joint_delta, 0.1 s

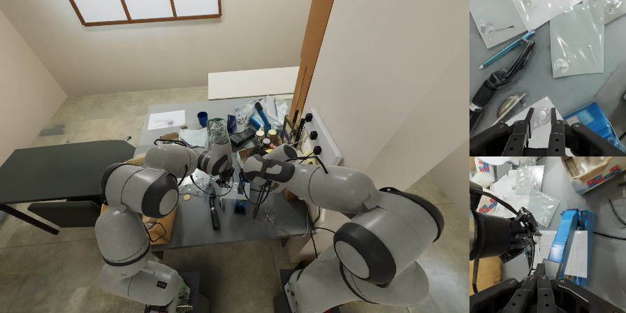R joints 35 -13 -9 -150 47 156 -8, 447 -54 226, 24 47 -85, -7 -87 -49, 0. L joints -14 19 -13 -122 6 139 -82, 507 47 102, 0 0 -100, 76 -65 0, 25. Camera -114 -21 1082, 64 1 -77, -2 -100 -3

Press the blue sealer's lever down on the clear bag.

R502501503496500505503499 L516479505470491511530475
